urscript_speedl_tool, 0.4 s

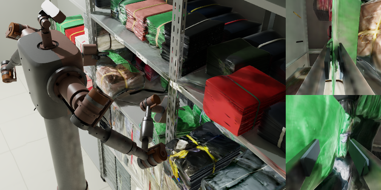R 207 1221 1544, 69 54 49, 43 -84 32, 46. L -232 1120 2033, 94 12 31, -11 99 -7, 9. Camera 1378, 0 58 82, 100 0 0

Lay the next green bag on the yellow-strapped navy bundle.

speedl(in_tool([0.006, 0.000, 0.001, -0.01, 0.00, 0.00]), a=5) # right
rq_move(107) # right
speedl(in_tool([0.007, 0.036, -0.022, -0.09, 0.00, -0.03]), a=5) # left
rq_move(255) # left
